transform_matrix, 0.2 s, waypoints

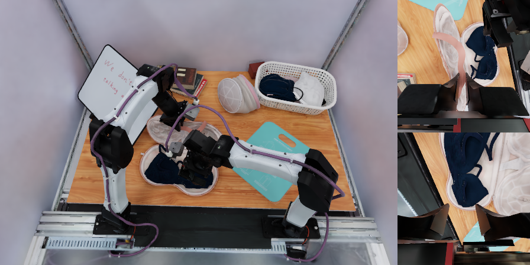R 167 32 106, 11 46 -88, 97 -25 -1, 73. L 317 99 173, -26 -54 -80, -92 39 3, 11. Camera -172 12 955, 51 2 -86, 2 -100 -1
right matrix: 0.223 0.969 0.107 0.167 0.855 -0.247 0.455 0.032 0.468 -0.010 -0.884 0.106; gripper: 0.073
left matrix: -0.291 -0.922 -0.257 0.317 -0.745 0.387 -0.544 0.099 0.600 0.033 -0.799 0.173; gripper: 0.011

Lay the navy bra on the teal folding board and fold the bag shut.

right matrix: 0.183 0.979 0.086 0.166 0.879 -0.202 0.431 0.044 0.440 -0.003 -0.898 0.101; gripper: 0.074
left matrix: -0.297 -0.922 -0.247 0.316 -0.738 0.386 -0.553 0.103 0.606 0.018 -0.796 0.183; gripper: 0.000
